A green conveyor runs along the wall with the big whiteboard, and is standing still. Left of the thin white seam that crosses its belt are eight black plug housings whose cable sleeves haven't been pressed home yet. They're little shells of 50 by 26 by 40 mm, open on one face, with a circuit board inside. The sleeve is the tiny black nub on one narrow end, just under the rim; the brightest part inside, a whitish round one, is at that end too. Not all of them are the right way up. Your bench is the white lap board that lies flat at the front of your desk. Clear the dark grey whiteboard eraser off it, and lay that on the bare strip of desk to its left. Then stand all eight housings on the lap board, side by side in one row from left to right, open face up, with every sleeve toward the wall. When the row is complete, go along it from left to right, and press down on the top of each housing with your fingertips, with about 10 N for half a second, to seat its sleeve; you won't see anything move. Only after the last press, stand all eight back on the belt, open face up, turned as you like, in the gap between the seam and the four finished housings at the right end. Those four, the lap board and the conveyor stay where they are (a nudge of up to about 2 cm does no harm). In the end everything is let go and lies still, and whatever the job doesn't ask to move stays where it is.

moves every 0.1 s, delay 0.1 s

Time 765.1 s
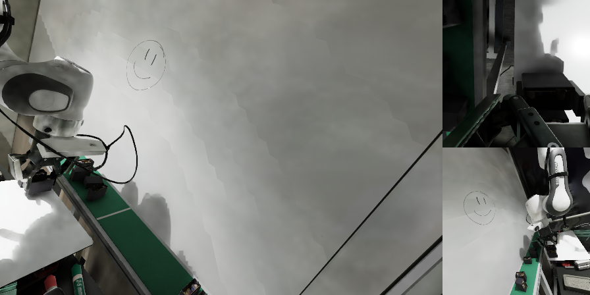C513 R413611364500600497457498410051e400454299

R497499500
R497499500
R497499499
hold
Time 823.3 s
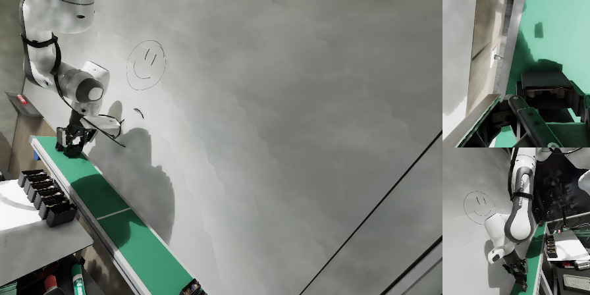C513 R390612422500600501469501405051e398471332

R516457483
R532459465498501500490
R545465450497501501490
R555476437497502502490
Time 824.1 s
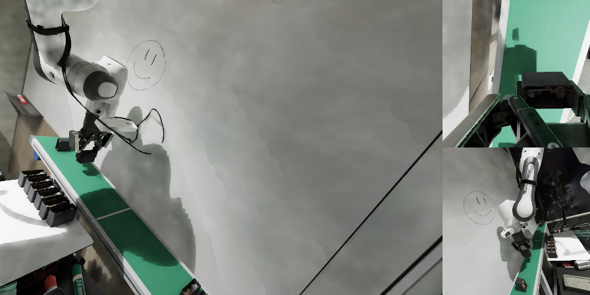C513 R416601402502600499463500407051e403460314

R557491435500502502490
R557491437501502502490
R556491438501503502490
R555492439502503503490
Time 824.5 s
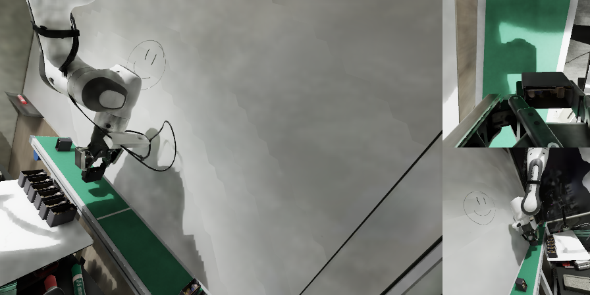C513 R436601383502600497459498409051e406456304

R554492439502503503490
R546493438502502502490
R538493438502502502490
R515493445
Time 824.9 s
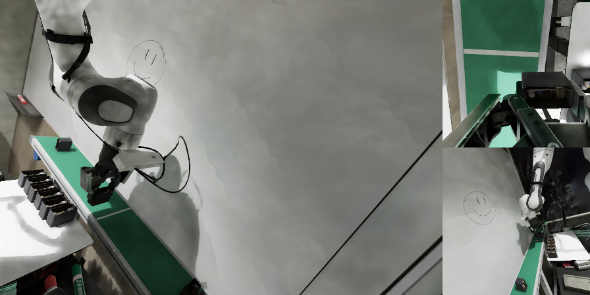C513 R454601364500600496455497411051e407454296

R496493452
R478499463
R470506469
R474516479501497500490
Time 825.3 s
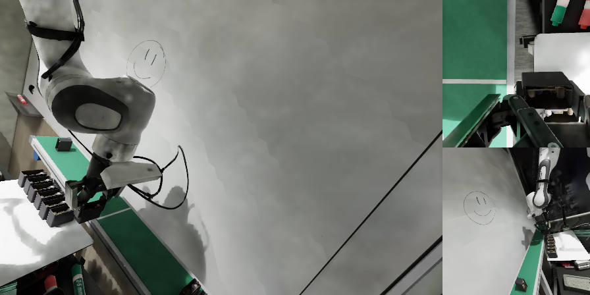C513 R455602350499600497453497412051e406453289

R481524488
R489522496
R494519501
R497512504
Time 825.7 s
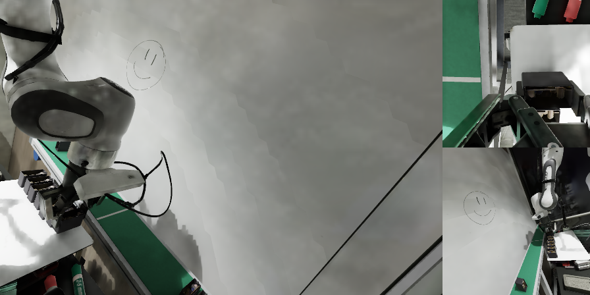C513 R449608344499600498454498411051e406453289

R499507505
R499503505
R500500506
R500499506
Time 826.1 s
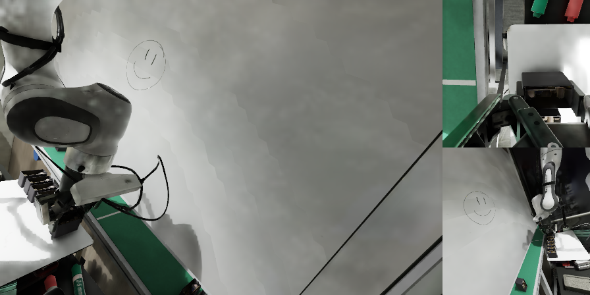C513 R449611344499600497454497411051e407453292

R500499506
R500499506
R500499505
R500500503
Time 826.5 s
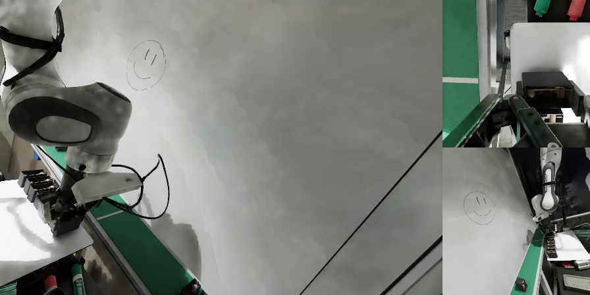C513 R449610345500600498455498411051e407453292

hold
hold
hold
hold
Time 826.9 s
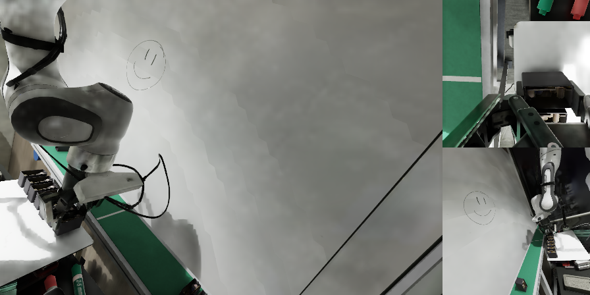C513 R449611346499600498455498411051e408453293

hold
hold
hold
R499502499
R499504499
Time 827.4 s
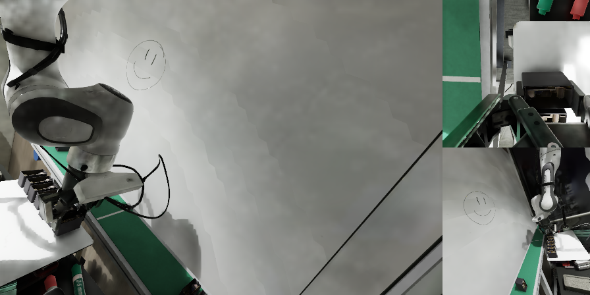C513 R449611346499600498455498411051e408453293

R499504499500500500527
R499504500500500500527
R500503501501500499527
R500502501501500499518
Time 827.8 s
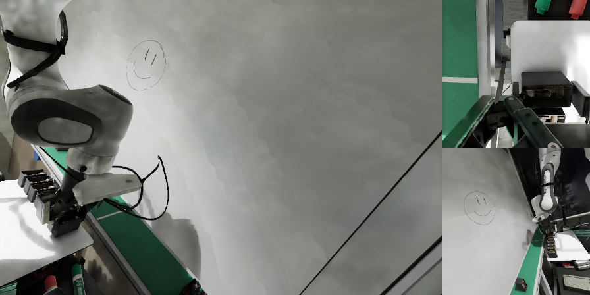C513 R448611345498600497455497411063e408454294

R501501501501500499509
R501500501
R500488501
R500477500
R492468506501503499500
